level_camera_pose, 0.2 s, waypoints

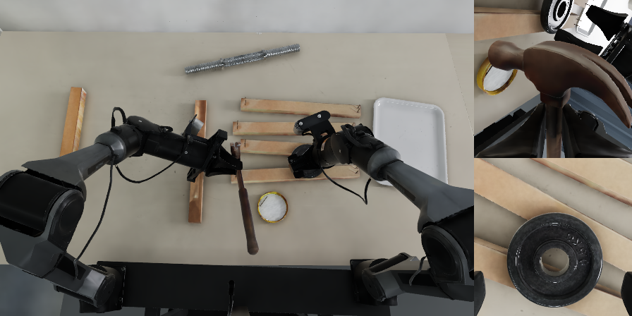R 191 774 283, -9 97 22, 92 0 40, 106. L -6 700 237, 88 46 -13, 48 -82 31, 13. Camera 851, 0 94 34, 100 0 0
R548693321491597522592500540106 L499675309588546487548418531013

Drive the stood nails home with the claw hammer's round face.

L498677310588547490548418530000
